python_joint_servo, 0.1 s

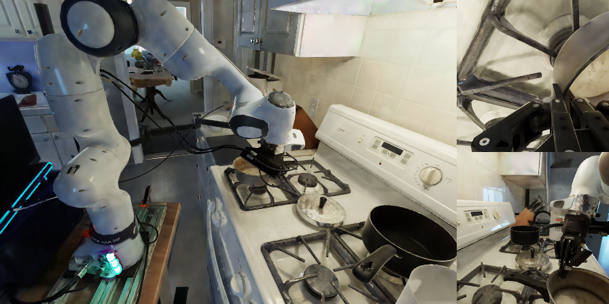R joints 2 -2 14 -137 35 143 -55, 497 195 71, 9 38 -92, -74 64 20, 5. Camera 322 -502 532, 2 88 -47, 100 -2 1
arm.servo_j([0.029, -0.032, 0.248, -2.396, 0.613, 2.489, -0.956])
arm.gripper.move(0.005)

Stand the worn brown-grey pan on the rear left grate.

arm.servo_j([0.021, -0.092, 0.256, -2.365, 0.562, 2.453, -0.787])
arm.gripper.move(0.000)
